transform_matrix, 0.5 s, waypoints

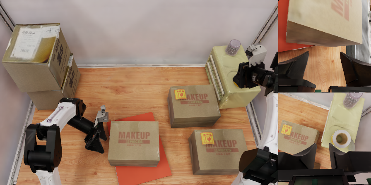R 489 -408 283, 74 27 -62, 34 -94 0, 37. L 270 159 79, -32 -82 -47, -80 -4 60, 87. Camera -6 -5 1027, 49 1 -87, 0 -100 -1
right matrix: 0.580 0.343 0.739 0.489 0.208 -0.939 0.272 -0.408 0.787 -0.004 -0.616 0.283; gripper: 0.037
left matrix: 0.514 -0.797 -0.318 0.270 -0.564 -0.035 -0.825 0.159 0.646 0.604 -0.468 0.079; gripper: 0.087

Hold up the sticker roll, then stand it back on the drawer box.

right matrix: 0.606 0.256 0.753 0.507 0.178 -0.967 0.185 -0.444 0.775 0.022 -0.631 0.276; gripper: 0.038
left matrix: 0.513 -0.797 -0.319 0.270 -0.567 -0.036 -0.823 0.159 0.644 0.603 -0.470 0.078; gripper: 0.088
